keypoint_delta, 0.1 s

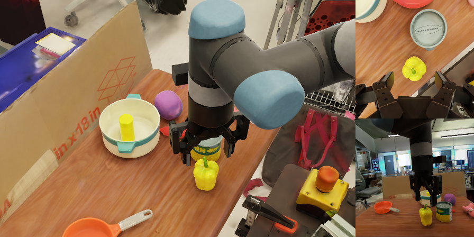R 54 637 532, 0 100 0, 96 0 26, 68. Camera 730, 0 72 70, 100 0 0

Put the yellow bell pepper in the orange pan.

R500519500500501500500501500
